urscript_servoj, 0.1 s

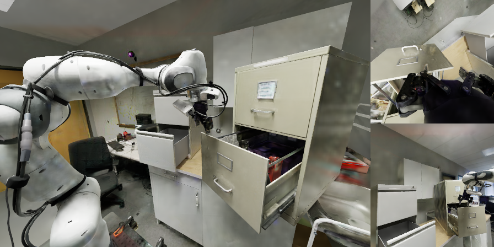R joints -24 -20 -8 -110 9 105 1, 450 -243 456, 32 4 -95, 52 83 21, 87. Camera -84 -493 639, 81 53 -24, 54 -84 -5
servoj([-0.4247, -0.3437, -0.1356, -1.9116, 0.1518, 1.8268, 0.0145])
rq_move(1)

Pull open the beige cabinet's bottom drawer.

servoj([-0.4364, -0.2503, -0.1596, -1.8143, 0.0757, 1.7817, -0.0793])
